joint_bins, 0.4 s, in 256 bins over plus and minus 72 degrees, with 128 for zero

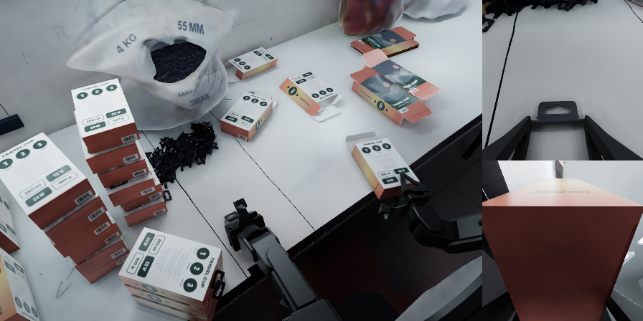R joints 6 35 52 -69 66 -50 68, 292 -344 33, 89 -46 0, 0 1 100, 54. L joints 6 -1 -12 72 3 6 -17, 486 138 12, 86 -8 -50, -10 -100 0, 52. Camera 77 399 832, 54 -37 -75, -58 -82 -1

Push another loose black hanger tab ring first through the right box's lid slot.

132 152 129 90 120 142 121 127 126 124 128 150 131 123 108 124
